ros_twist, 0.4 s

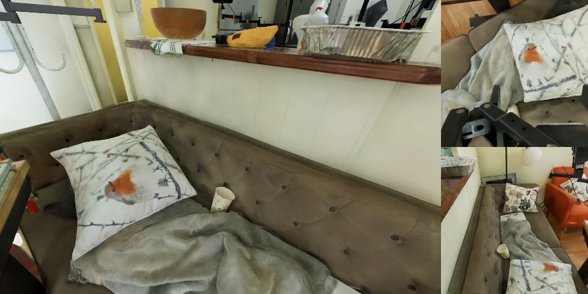R 373 93 715, -24 -5 -97, 10 99 -8, 88. Camera 378 -449 660, 45 70 -55, 85 -52 3

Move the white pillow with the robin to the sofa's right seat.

twist: {linear: {x: 0.039, y: 0.076, z: -0.098}, angular: {x: 0.01, y: -0.02, z: 0.59}}
gripper: {position: 0.088}
